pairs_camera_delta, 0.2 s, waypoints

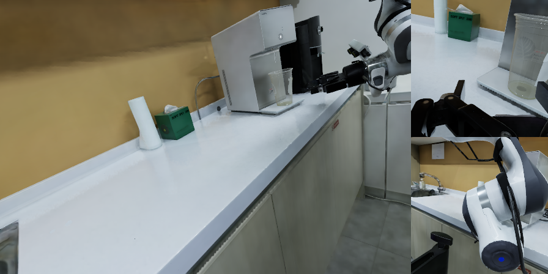R 380 -179 748, -85 21 48, 34 -48 81, 83. Camera 254, -26 -91 -31

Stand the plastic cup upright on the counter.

position x=+16 y=-14 z=+39 rotation rx=-0.9 ry=+8.0 rz=+7.0
